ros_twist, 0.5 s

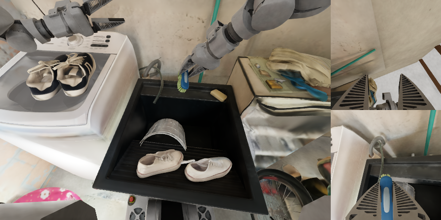R 535 -67 200, 41 41 -81, 1 -90 -44, 30. L 652 192 404, 35 -93 12, -35 -1 94, 80. Base. Head 0 51. Camera 45 23 546, 64 -1 -77, -2 -100 -1

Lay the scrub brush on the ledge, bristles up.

right_twist: {linear: {x: 0.103, y: 0.110, z: 0.437}, angular: {x: 0.95, y: -0.61, z: -0.10}}
right_gripper: {position: 0.020}
left_twist: {linear: {x: 0.001, y: 0.000, z: -0.001}, angular: {x: 0.00, y: 0.00, z: 0.00}}
left_gripper: {position: 0.082}
cmd_vel: {linear: {x: 0.000, y: 0.000}, angular: {z: 0.000}}
head: {pan: 0.00, tilt: 0.00}
